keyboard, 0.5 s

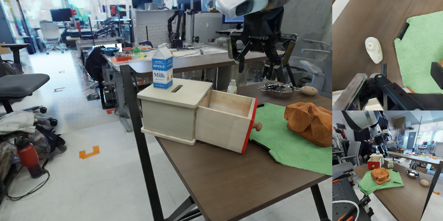R 227 141 485, 22 91 35, 83 2 -56, 67. Camera 284, -1 46 89, 100 2 0

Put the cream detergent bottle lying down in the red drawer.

> a18 f15 w13 i4 q7 l2 x18
